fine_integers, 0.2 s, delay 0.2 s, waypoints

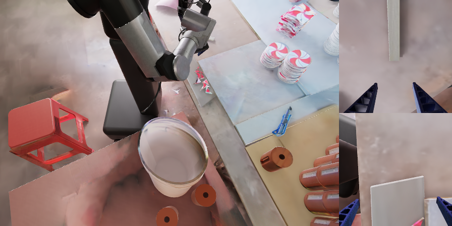R 204 23 55, -14 31 -94, 91 41 0, 103. L 173 265 86, 2 -1 -100, -36 -93 0, 49. Camera 186 -665 850, -7 42 -91, 100 6 -5
20416,2326,5455,-15471,-23774,-2658,10340,17288,26462,8562,30808,-5675,367,4894

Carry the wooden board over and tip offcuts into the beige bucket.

20419,2329,5427,-15482,-23773,-2651,10340,17176,26474,9196,30776,-5802,327,5028
